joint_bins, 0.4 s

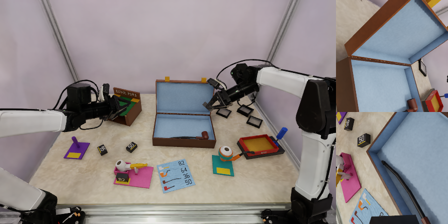R joints 13 116 101 -60 -53 -18, 387 -163 192, -3 82 -58, 62 -44 -65, 29. L joints -15 84 44 18 33 -46, 376 198 204, 61 -73 -30, -25 -54 80, 41. Camera -172 28 638, 76 -1 -65, -1 -100 1

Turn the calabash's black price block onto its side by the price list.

139 139 144 134 114 157 0 95 114 100 166 93 123 116
